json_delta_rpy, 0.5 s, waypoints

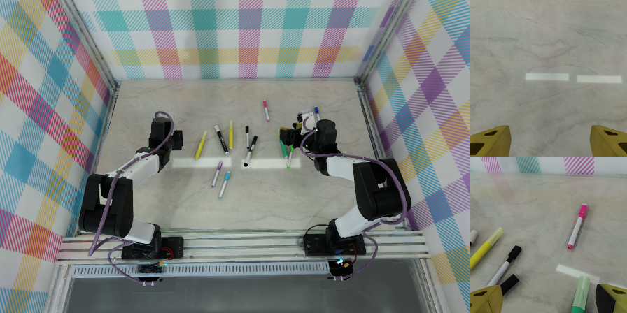R 400 -177 126, 78 51 -36, 46 -86 -22, 57. L 392 265 108, 77 6 -64, 4 -100 -4, 48. Camera -188 32 982, 48 -1 -88, -2 -100 0

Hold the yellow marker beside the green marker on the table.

{"right": {"position": {"x": -30.1, "y": 136.2, "z": 54.0}, "rotation": {"roll": 9.8, "pitch": -8.1, "yaw": 34.0}, "grip": 0.60}, "left": {"position": {"x": -4.4, "y": -62.3, "z": 13.7}, "rotation": {"roll": -1.4, "pitch": 20.4, "yaw": -11.3}, "grip": 0.51}}
